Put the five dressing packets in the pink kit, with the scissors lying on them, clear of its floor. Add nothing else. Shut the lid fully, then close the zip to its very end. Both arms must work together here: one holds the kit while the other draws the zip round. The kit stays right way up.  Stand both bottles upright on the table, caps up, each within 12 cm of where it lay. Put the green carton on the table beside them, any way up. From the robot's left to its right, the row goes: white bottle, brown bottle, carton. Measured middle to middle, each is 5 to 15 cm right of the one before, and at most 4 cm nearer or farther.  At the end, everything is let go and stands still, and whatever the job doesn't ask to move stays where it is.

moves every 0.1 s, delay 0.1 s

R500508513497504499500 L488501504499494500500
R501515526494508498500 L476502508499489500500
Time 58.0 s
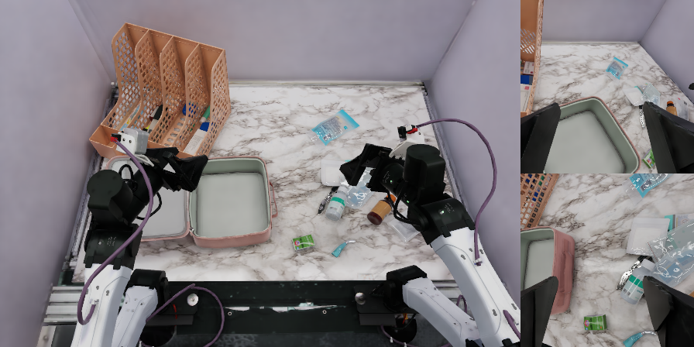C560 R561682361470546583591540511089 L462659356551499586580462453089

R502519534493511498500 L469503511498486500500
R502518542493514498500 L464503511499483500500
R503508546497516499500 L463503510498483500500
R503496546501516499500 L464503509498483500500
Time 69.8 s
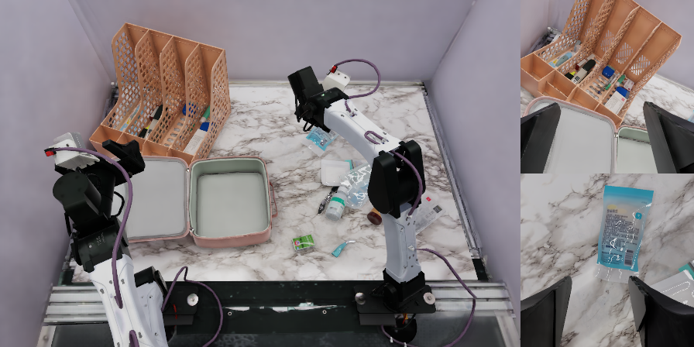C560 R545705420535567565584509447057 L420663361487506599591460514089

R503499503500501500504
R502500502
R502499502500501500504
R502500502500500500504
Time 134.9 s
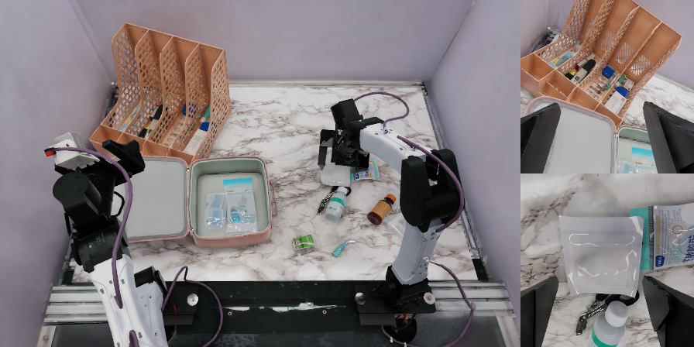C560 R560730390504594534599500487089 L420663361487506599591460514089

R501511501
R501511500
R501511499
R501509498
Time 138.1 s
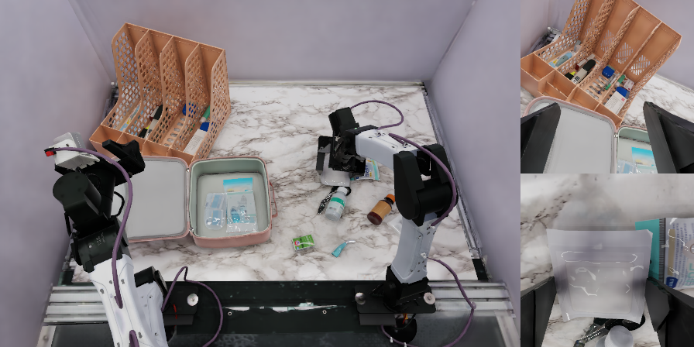C560 R560739391504594534599500487089 L420663361487506599591460514089

R501509498
R501509497499500500494
R501509498499500500494
R501509497499500500488
R500509497499500500488
R500508497499500500494
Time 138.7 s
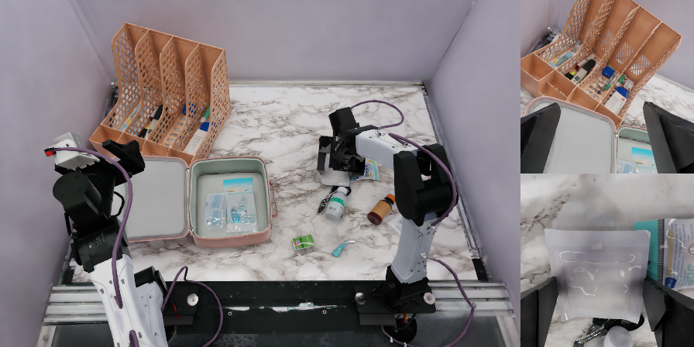C560 R560739391504594534599500487083 L420663361487506599591460514089

R500508497499500500488
R500508497499500500494
R500508497499500500494
R499496497500500500494
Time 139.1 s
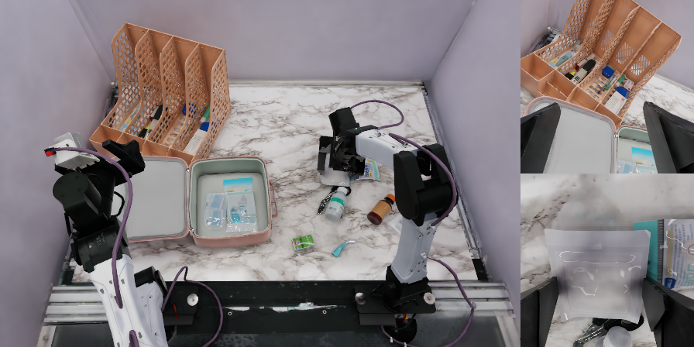C560 R560739391504594534599500487083 L420663361487506599591460514089

R499483497500500500504
R500474497
R500464497
R499465498
R499468501
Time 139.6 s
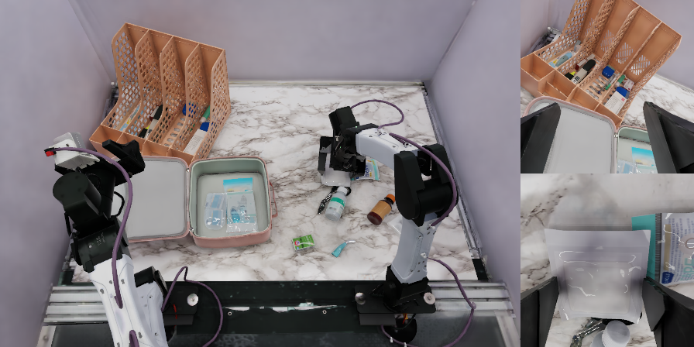C560 R561737390505595531599499488083 L420663361487506599591460514089

R499475500
R499480499
R498481501
R498481502
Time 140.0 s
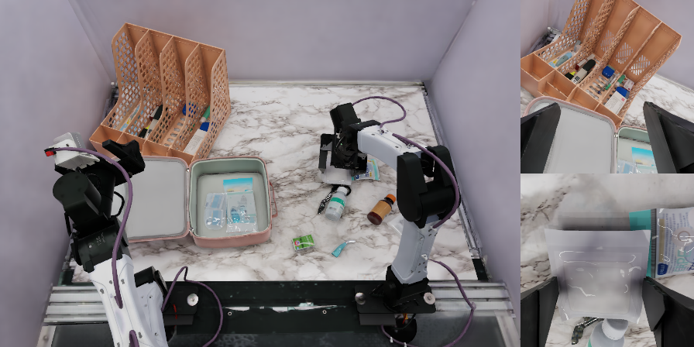C560 R561735389505595531599499488083 L420663361487506599591460514089

R498482503
R498487503
R498494501
hold
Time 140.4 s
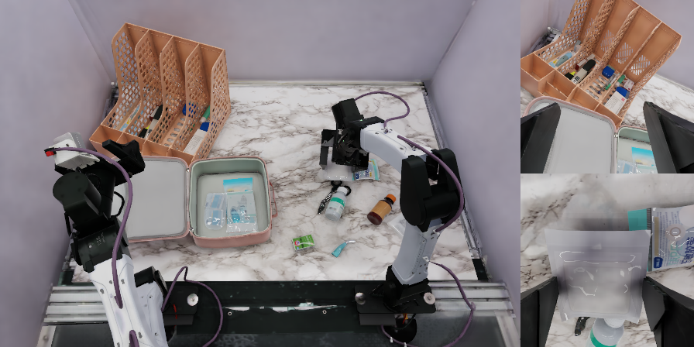C560 R560729390504594535599500488083 L420663361487506599591460514089

R499504498
R500504499
R500503500
R500503500
R500503500
R500503500
R500503500
R500503500
R501503500
R501503500
R500503500
R500503500
R500503500
R501503500
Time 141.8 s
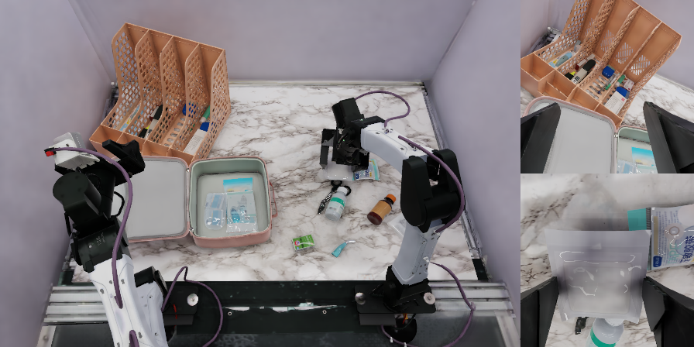C560 R560730390504594534599500488083 L420663361487506599591460514089

hold
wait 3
R486486496500499500500
R473472491500498501500
R461462486500497500500
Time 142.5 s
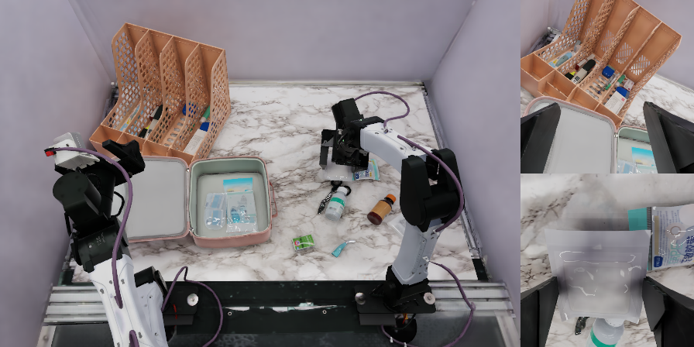C560 R558729389504594533599500488083 L420663361487506599591460514089

R456457483499497500500
R458458479498498499500
R462460477498499499500
R465468476498499498500
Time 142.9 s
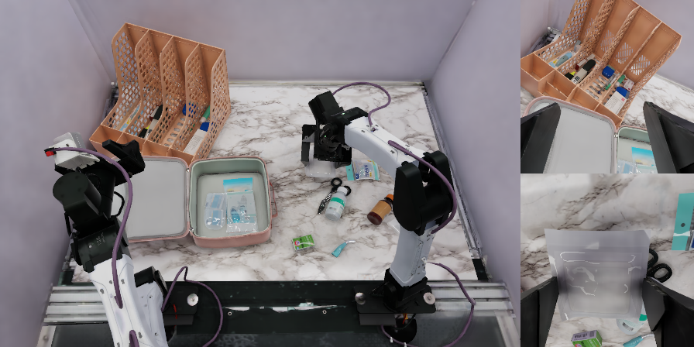C560 R541717387499594535600503495083 L420663361487506599591460514089

R466477475497499497500
R476485479497500497500
R475492482497501496500
R474496482497501496500
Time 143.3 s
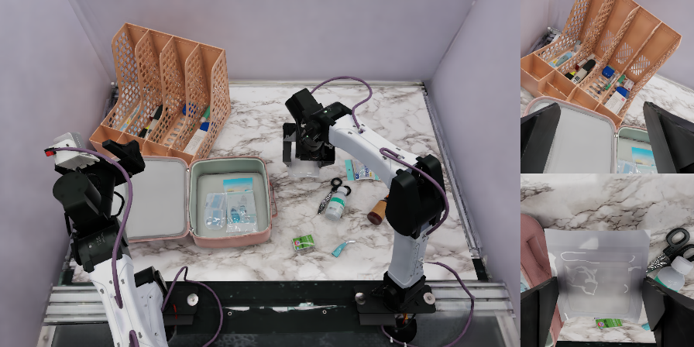C560 R529711381497594534600503499083 L420663361487506599591460514089

R476497485498500496500
R471497483499499497500
R470497482
R473496486500500497500
